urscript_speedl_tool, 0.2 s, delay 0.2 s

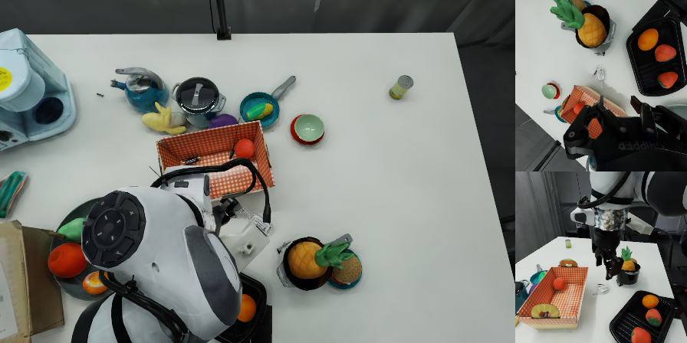R -74 606 70, 17 98 12, -71 20 -67, 65. Camera 782, 0 96 29, 100 0 0

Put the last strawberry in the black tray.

speedl(in_tool([-0.227, -0.060, 0.108, 0.30, -0.08, 1.53]), a=5)
rq_move(67)
